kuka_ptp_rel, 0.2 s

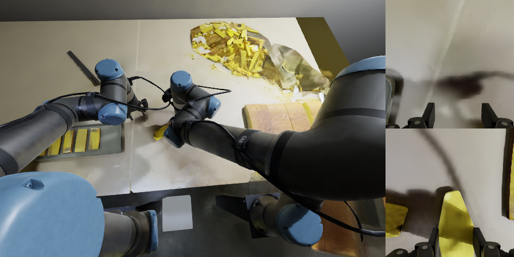R joints -41 -116 -109 -47 91 9, 467 13 17, -1 0 -100, 64 -77 0, 42. L joints -85 -101 -120 -50 90 -15, 481 232 66, 0 0 -100, 34 -94 0, 57. Camera 130 20 765, 36 -7 -93, -8 -100 4

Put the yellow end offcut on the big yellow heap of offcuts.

R: PTP_REL {A1 0.03, A2 0.98, A3 0.58, A4 -1.79, A5 -0.11, A6 0.04}
R: GRIP(2.4)
L: GRIP(56.2)
